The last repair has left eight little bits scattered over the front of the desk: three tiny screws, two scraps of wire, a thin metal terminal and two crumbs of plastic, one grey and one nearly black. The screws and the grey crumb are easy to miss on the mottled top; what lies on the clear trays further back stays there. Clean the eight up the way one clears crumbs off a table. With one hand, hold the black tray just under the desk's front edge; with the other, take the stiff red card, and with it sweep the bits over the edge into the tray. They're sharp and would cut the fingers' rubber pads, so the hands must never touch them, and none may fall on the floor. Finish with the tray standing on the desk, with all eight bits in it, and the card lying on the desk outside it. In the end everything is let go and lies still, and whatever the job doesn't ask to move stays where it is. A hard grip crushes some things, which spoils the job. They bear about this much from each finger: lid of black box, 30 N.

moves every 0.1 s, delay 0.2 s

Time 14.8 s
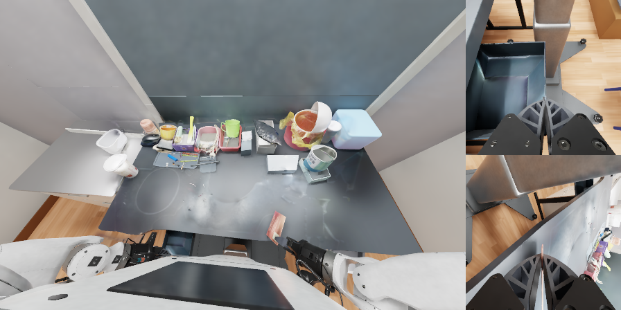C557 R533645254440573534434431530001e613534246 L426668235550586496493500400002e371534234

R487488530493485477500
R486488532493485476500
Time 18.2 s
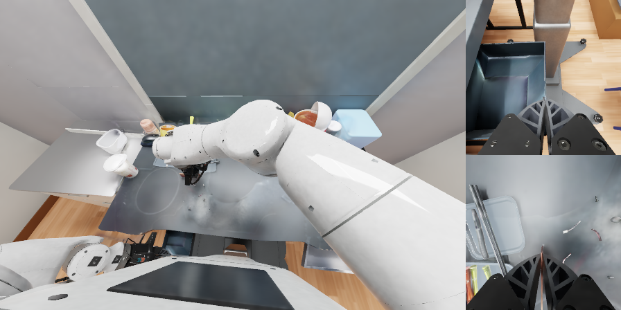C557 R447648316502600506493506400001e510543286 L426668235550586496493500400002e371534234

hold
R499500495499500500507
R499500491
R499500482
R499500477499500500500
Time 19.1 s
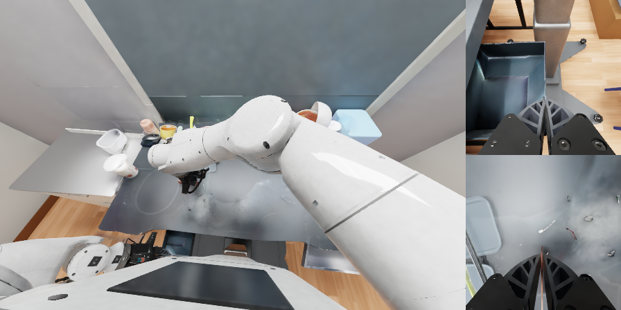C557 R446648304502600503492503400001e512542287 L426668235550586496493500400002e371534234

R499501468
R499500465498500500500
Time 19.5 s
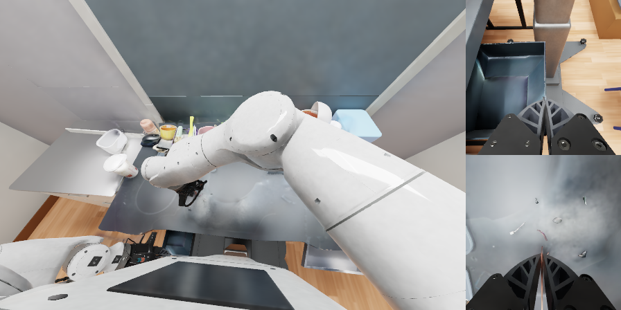C557 R445648293502600502491502400001e512541288 L426668235550586496493500400002e371534234

R499500469
R499500469499499500500
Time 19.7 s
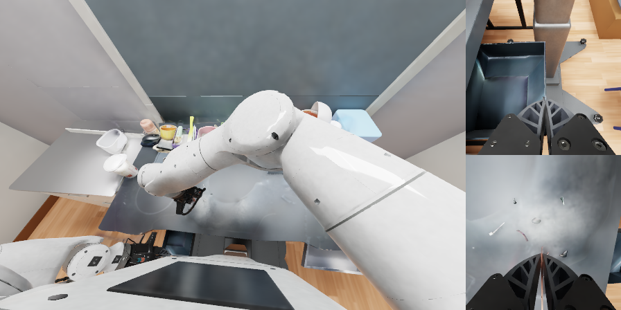C557 R445648286502600499490499400001e512541288 L426668235550586496493500400002e371534234

R498500468
R497500468498500500500
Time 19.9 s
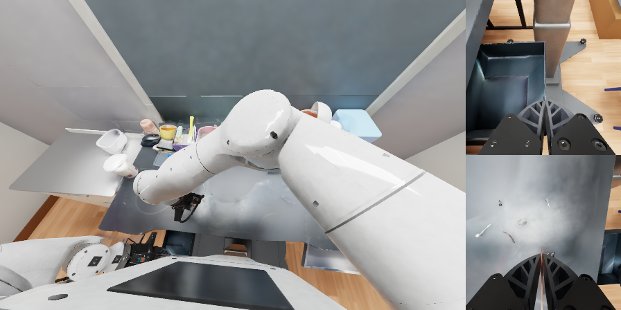C557 R445648279503600498490499400001e511541287 L426668235550586496493500400002e371534234

R497500469
R497500470498500500500
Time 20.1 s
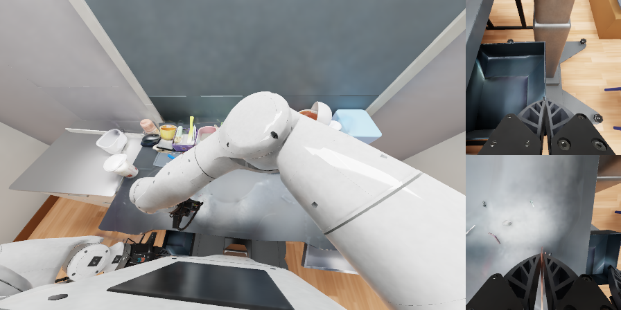C557 R445648274503600498490498400001e510541287 L426668235550586496493500400002e371534234

R497500471497500500500
R497500473
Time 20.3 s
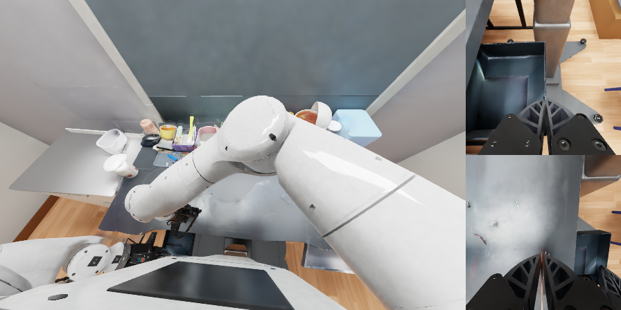C557 R444648269503600497490497401001e510542286 L426668235550586496493500400002e371534234

R497500474498500501500
R497500474
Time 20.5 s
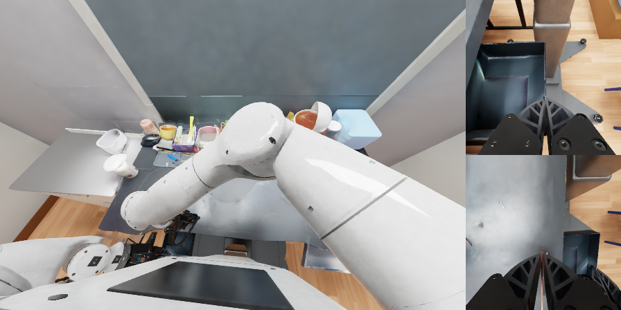C557 R444648263503600496490496401001e510545285 L426668235550586496493500400002e371534234

R498500480498500500500
R498500483
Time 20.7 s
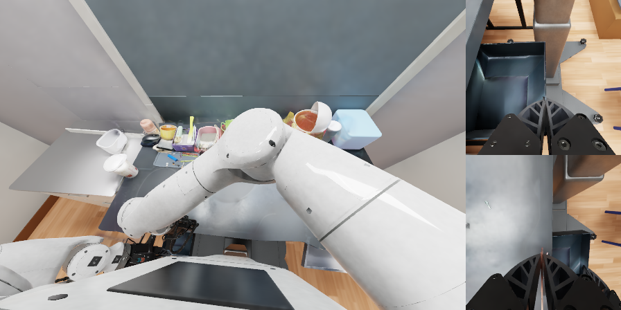C557 R443648258503600495489495401001e509547284 L426668235550586496493500400002e371534234

R498499492
R499499496
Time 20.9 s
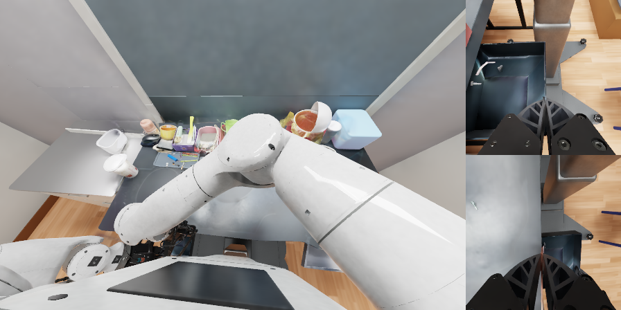C557 R443649256503600493489494401001e509549284 L426668235550586496493500400002e371534234

hold
hold
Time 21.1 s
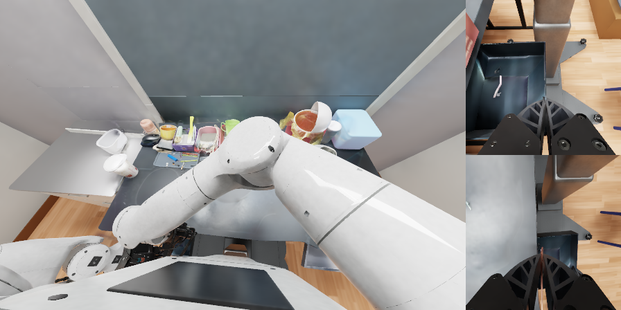C557 R443649254503600493489493401001e509549283 L426668235550586496493500400002e371534234

hold
hold
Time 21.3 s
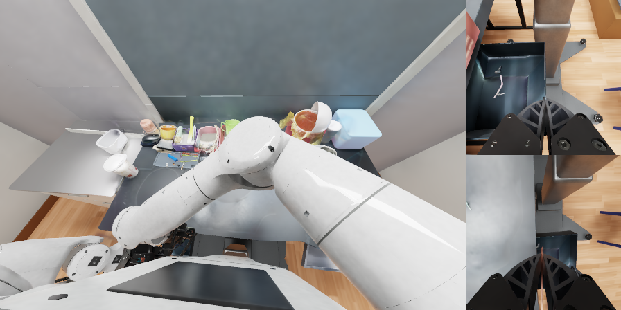C557 R443649254503600493489493401001e509549283 L426668235550586496493500400002e371534234

hold
R500492504500500500504
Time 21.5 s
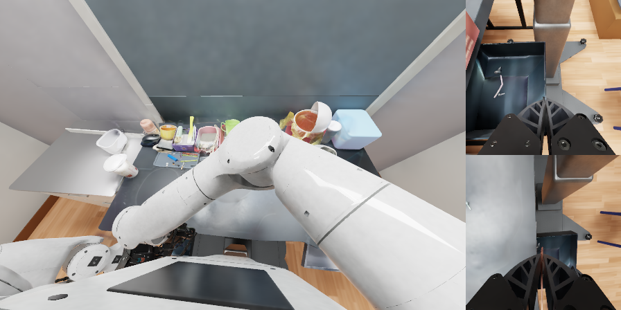C557 R443648254503600493489493401001e509549283 L426668235550586496493500400002e371534234

R501485508
R507479524
R513478537502499501500
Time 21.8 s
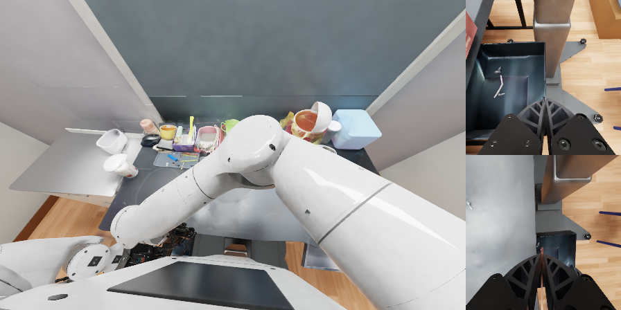C557 R443647254503600492489493401001e510548284 L426668235550586496493500400002e371534234

R521488553503500501500 L505500500
R528497560503499500500e529479518 L510500500
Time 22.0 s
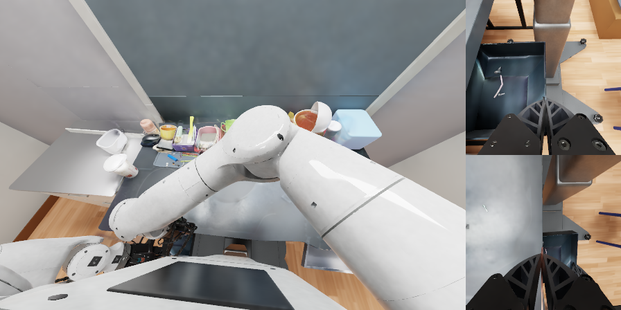C557 R446641262503600493490494401001e514545288 L426668235550586496493500400002e371534234

R533502565504500500500e526474516 L519499500
R533502567505500499500 L524499499
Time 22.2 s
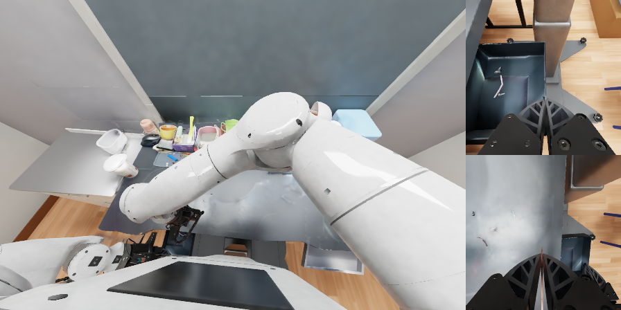C557 R451641272502600494491494401001e520541291 L427668235549587496493499400002e371534234

R534503566505500499500 L528498499
R533503566504500500500 L529498499
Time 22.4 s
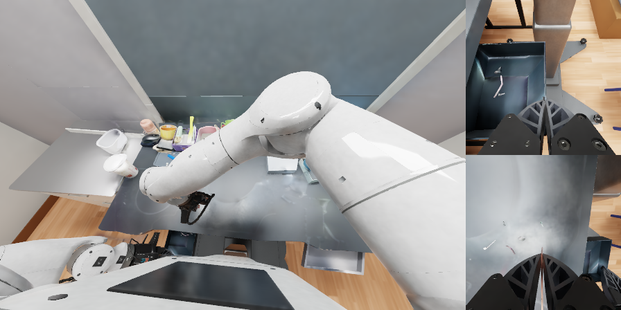C557 R455641282502600497492497400001e524537293 L429668235549587496493499400002e372535234

R530504558504500500500e506471504 L529499500
R527505552504501499500e495470501 L528499499
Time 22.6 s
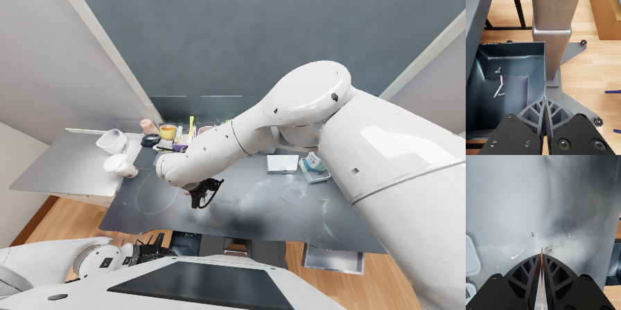C557 R463642297501600500494500400001e530533296 L436668234549587496493499400002e372537232

R519511534504499498500 L528499500
R510517518 L528498499
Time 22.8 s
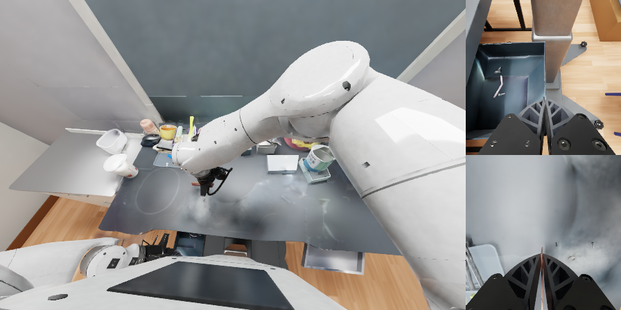C557 R468643307501600502493502400001e531529296 L441668234549587496493499400002e372540231

R502514502 L523498500
R501508501e490499498 L518499499
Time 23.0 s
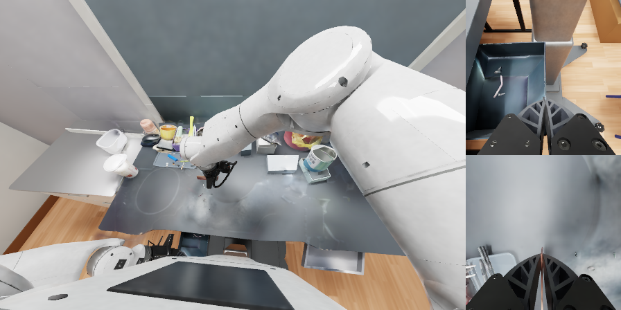C557 R471646311502600504493504400001e530529296 L445668234549587496493499400002e373542230

R500504501500500500514e490495498 L510499499
R502502503501500499507 L506499499
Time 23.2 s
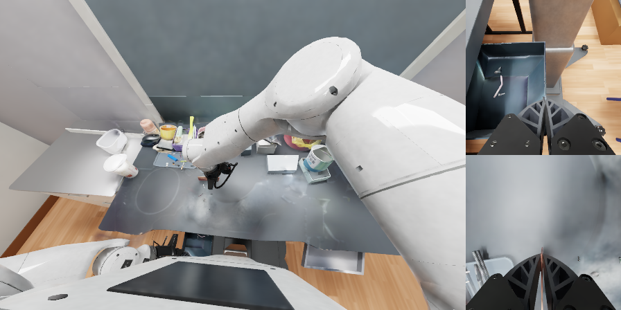C557 R471648311501600503493503400001e528529296 L449668234549587496493500400002e373543229

R501501503 L502499500
hold
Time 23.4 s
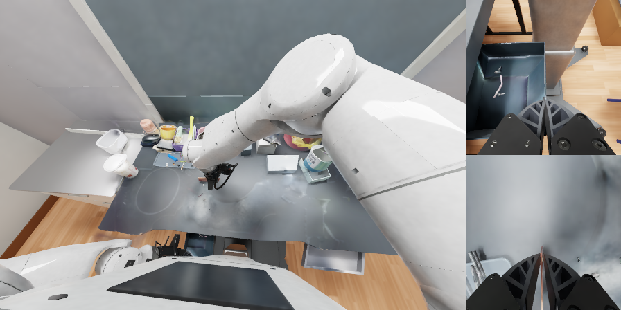C557 R471648311502600503493503400007e527529295 L450668234550587496493500400002e374544229

R500500501500500500495
R501500500500500500495
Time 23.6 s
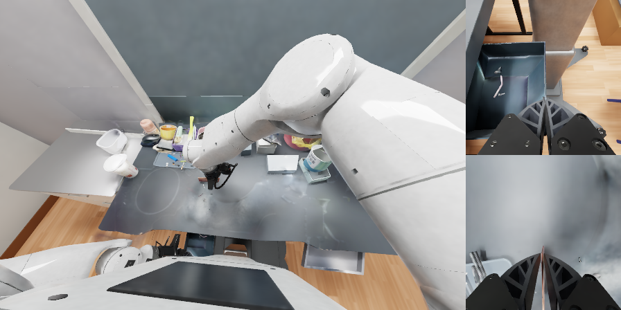C557 R471648311502600504493504400006e527529295 L450668234550587496493500400002e374544229

hold
hold
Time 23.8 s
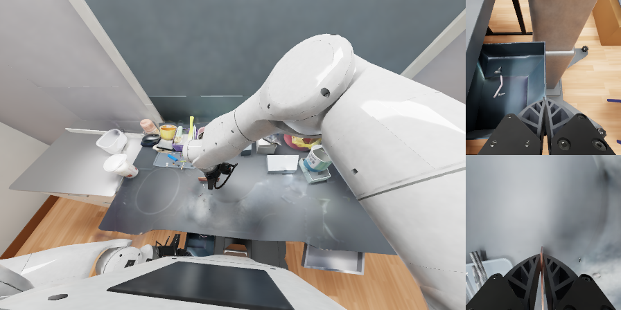C557 R471648311502600503493504400001e527529295 L450668234550587496493500400002e374544229

hold
R500500501500500500504
R500500496500500500507
R500500492
R499500483498500500500
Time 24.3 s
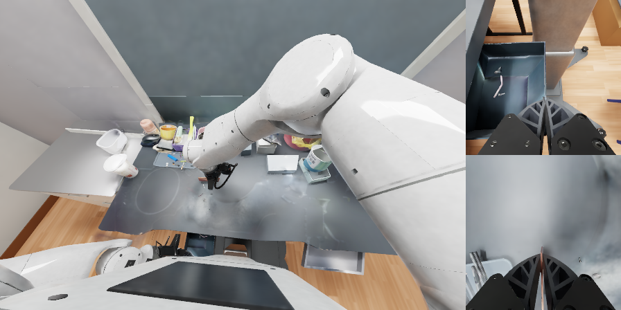C557 R471648311502600504493504400001e527529295 L450668234550587496493500400002e374544229

R499500477
R498500472498499500500
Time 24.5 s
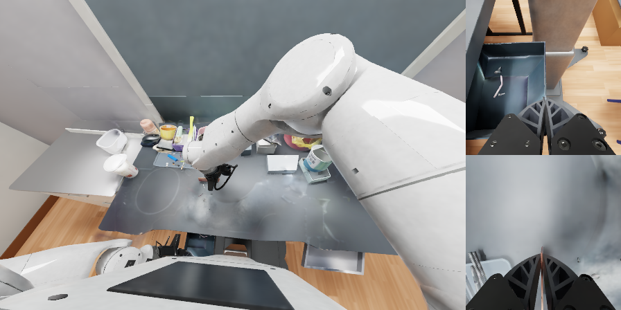C557 R471648309502600504493504400001e527529295 L450668234550587496493500400002e374544229

R497501467497499500500e495497499
R497501466e493496498
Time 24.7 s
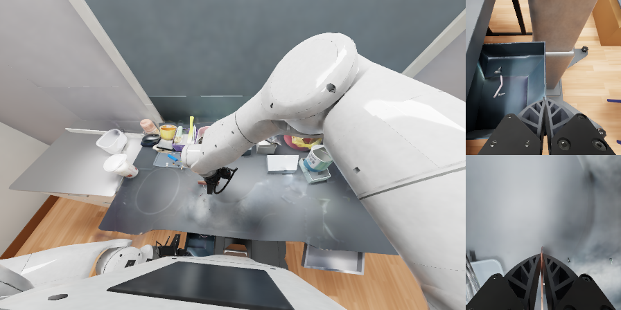C557 R471648304502600503493503400001e527528295 L450668234550587496493500400002e374544229

R498501467498499499500
R499500466
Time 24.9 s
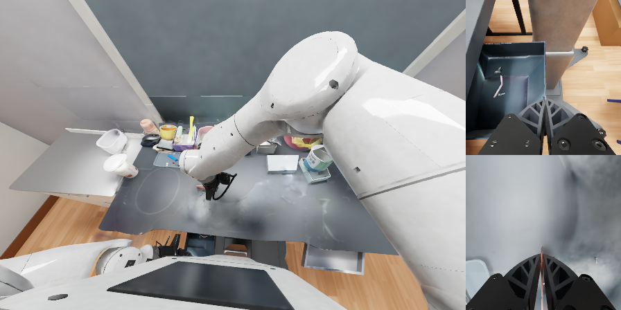C557 R470648297502600501493501400001e527528295 L450668234550587496493500400002e374544229

R498500464497499500500
R497500464497499500500
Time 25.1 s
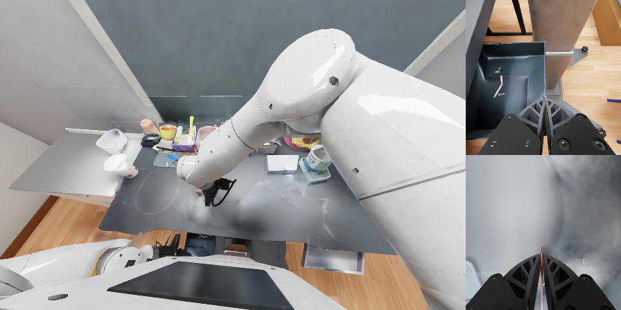C557 R470648293503600501492501400001e526528295 L450668234550587496493500400002e374544229

R496500466497500500500
R496501465497499501500
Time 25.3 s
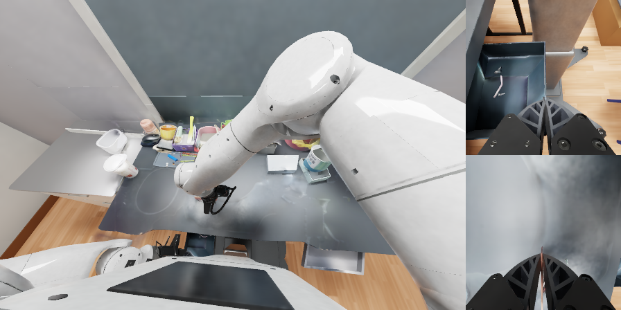C557 R470648285503600499493499400001e525528295 L450668234550587496493500400002e374544229

R496501466
R498500466497499500500
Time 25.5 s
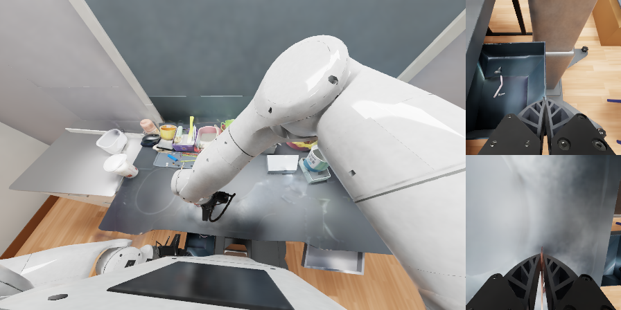C557 R469649279502600498493498400001e525529295 L450668234550587496493500400002e374544229

R498500465497499500500
R497500470498500500500
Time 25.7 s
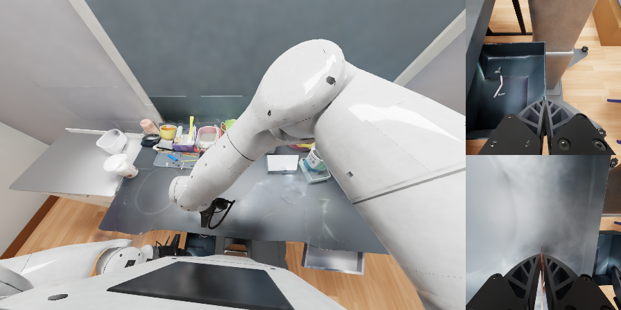C557 R469649275502600497493497400001e524530294 L450668234550587496493500400002e374544229

R497500470e499515498
R497500472e501517499
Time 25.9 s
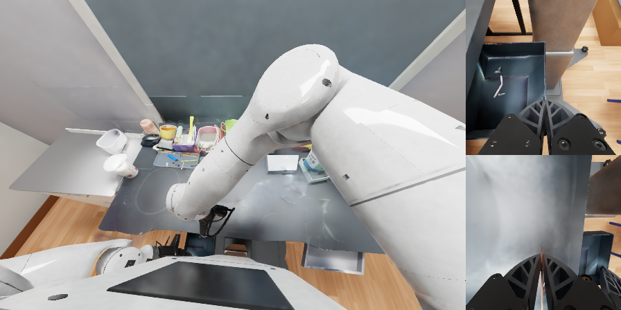C557 R468649268503600495492496400001e523532294 L450668234550587496493500400002e374544229

R497500471497499500500
R498500474
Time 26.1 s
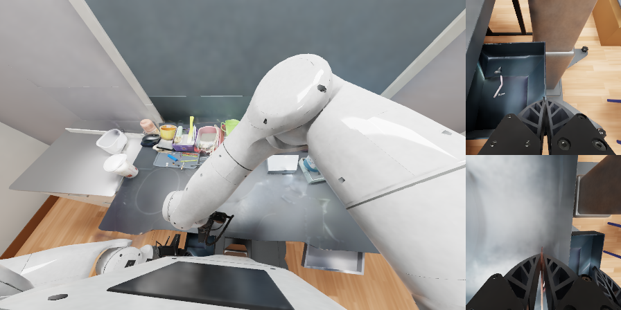C557 R468649263503600496493496400001e522534293 L450668234550587496493500400002e374544229

R497500475
R498500480e503516498
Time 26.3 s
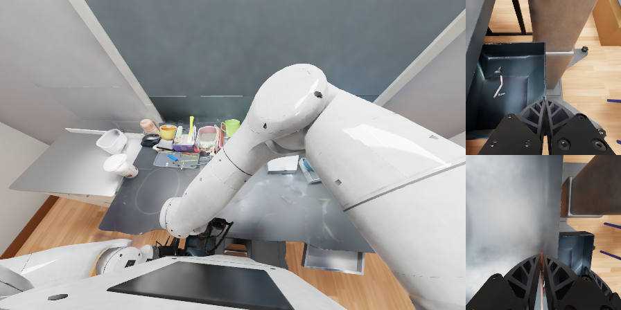C557 R468649259503600494493495400001e522536293 L450668234550587496493500400002e374544229

R499500484e506518499
R498499490
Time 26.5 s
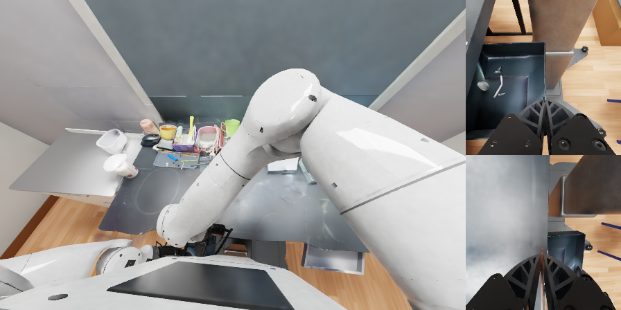C557 R467649254503600494494495400001e521538292 L450668234550587496493500400002e374544229

R498499496
hold
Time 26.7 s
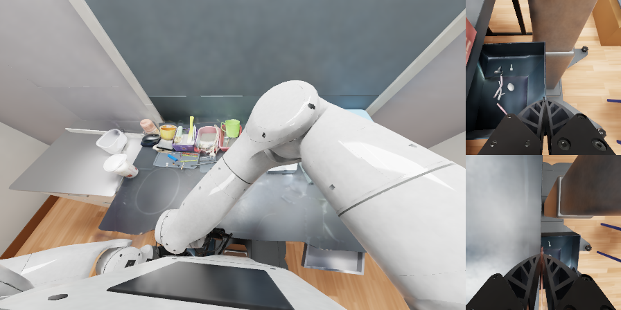C557 R467649252503600494494494400001e522540292 L450668234550587496493500400002e374544229

hold
hold
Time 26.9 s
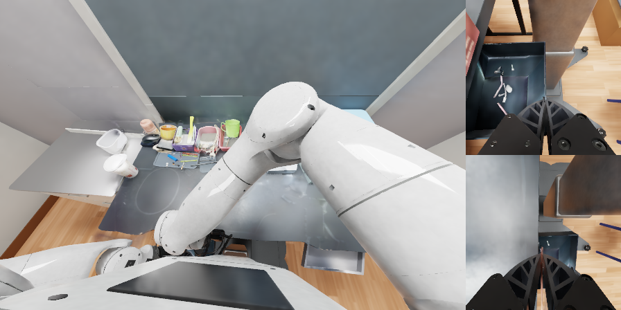C557 R467649252503600494494494400001e522541292 L450668234550587496493500400002e374544229

hold
hold
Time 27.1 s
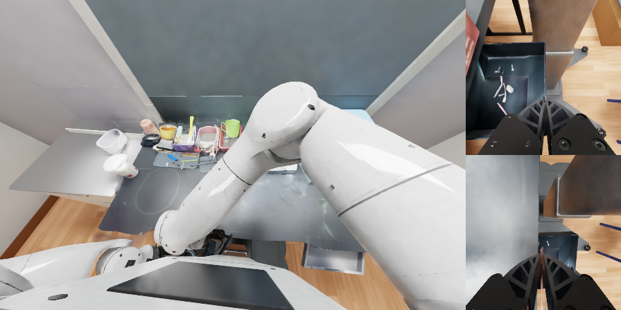C557 R467649252503600494494494400001e522541292 L450668234550587496493500400002e374544229

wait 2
R500494504 L499500492
R500488508 L499501484
R504481516497504502500 L499500473
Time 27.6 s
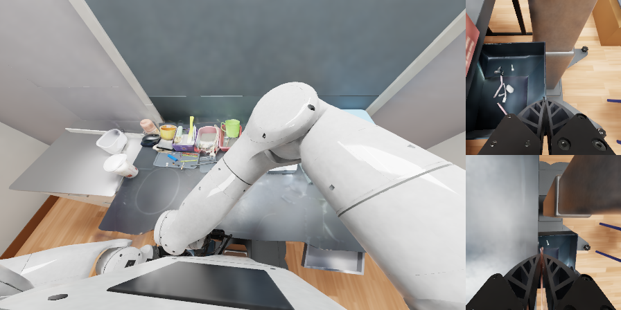C557 R467649252503600493494494400001e522540292 L450668234550587496493500400002e374544229

R508478521495508504500 L499498468
R517487524493515506500 L497482475
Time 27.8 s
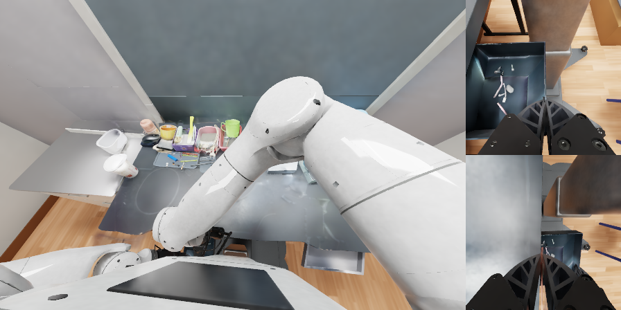C557 R467645254502600491492491401001e526538294 L450668229550587497493500400002e373543228

R521498520489520509500 L495467486
R526504519487522509500 L494459495
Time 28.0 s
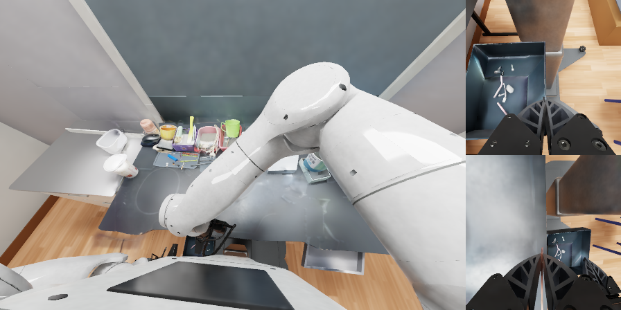C557 R469642258498599488486487402001e532536296 L449667225550587497493500400002e373542228

R527506517487522509500 L494458496
R527505517487522509500 L493462508
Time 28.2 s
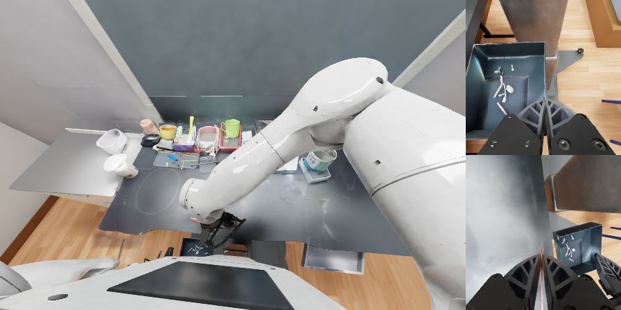C557 R473642262488597480473478406001e545537297 L449659223550586497493500400002e372536232

R527506517487523509500 L492467518
R527506518487523509500 L492482538
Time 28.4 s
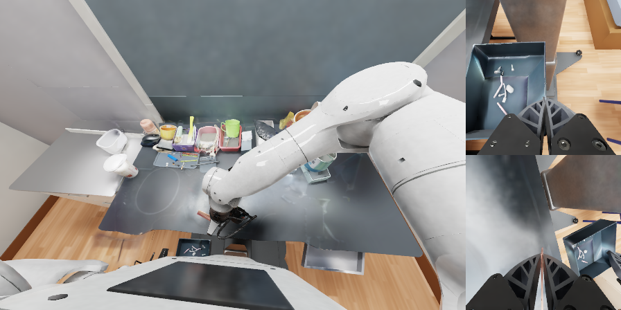C557 R479643266475593472459464416001e561538295 L447649223550586496493499400002e371526239

R527506517486523509500 L492495550
R526507519487523509500 L492501558503500500500
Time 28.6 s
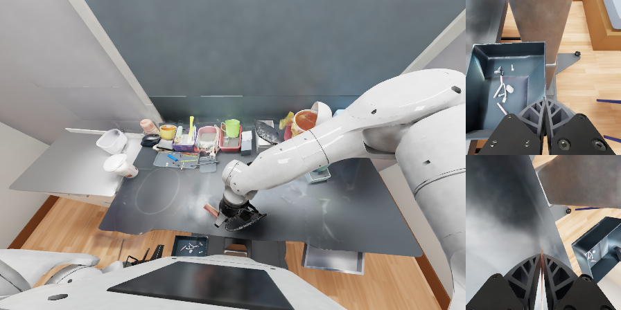C557 R483643269464588469449453428001e572540291 L446645229550586495493498400002e372521243

R526507519487522509500 L492502558503500501500
R527507519487522509500 L492502557
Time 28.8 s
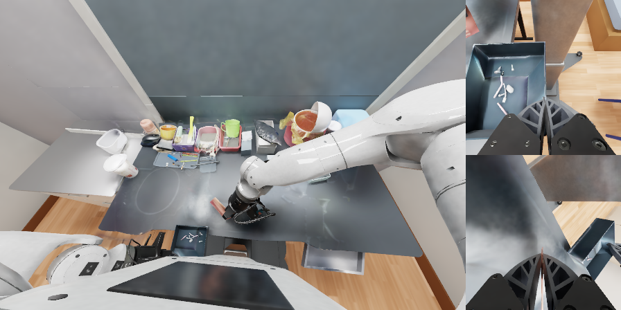C557 R488644273452581467443443442001e581541286 L445645240550586495493498400002e372519244

R527507519488523509500 L494501558
R523509516489520507500 L495505549
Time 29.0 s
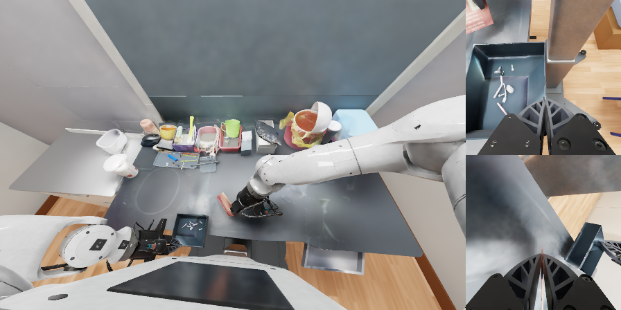C557 R492645275444576467440435453001e586542282 L444645247549587495493498400002e372519244

R520510513490516506500 L497510541
R511512508495509503500 L499513522
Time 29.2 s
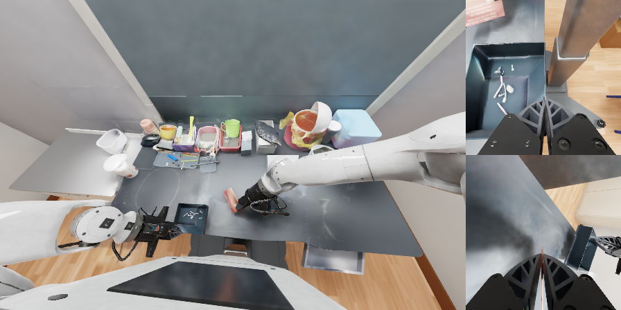C557 R498646279432568471439426471001e592544277 L442646260549587495492499400002e371522242

R506516504498504501500 L500513511
R501509500 L501508503
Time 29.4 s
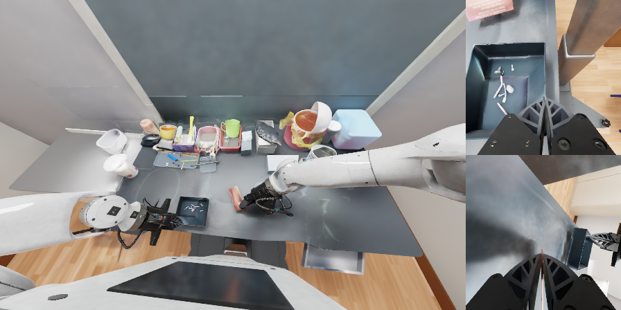C557 R500649282428565474439424479001e593546275 L442648265549587496493500400002e371526240

R500504499 L500503503
L500500503
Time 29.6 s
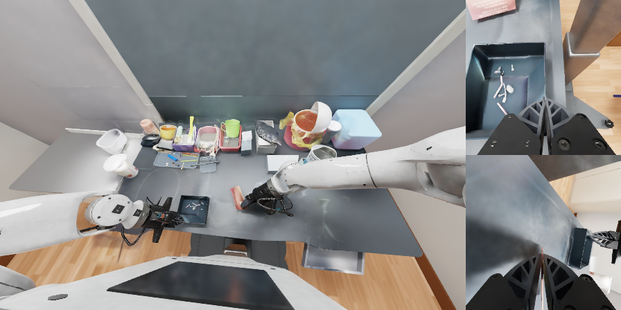C557 R501651282428564474439423481001e593547275 L442650265550587496493500400002e371528239

L499500502
hold
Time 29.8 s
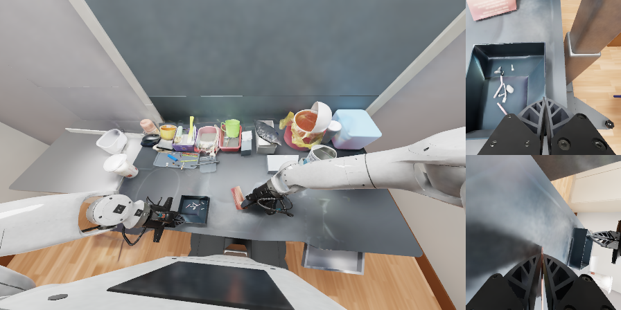C557 R500651282428564474439423480001e593548275 L442650265549587497493500400002e371529239

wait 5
R500500500500500500514 L500500500500500499512
R500500500501500499512 L500500501500500499512
R500500500501500499515 L499501500500500500525
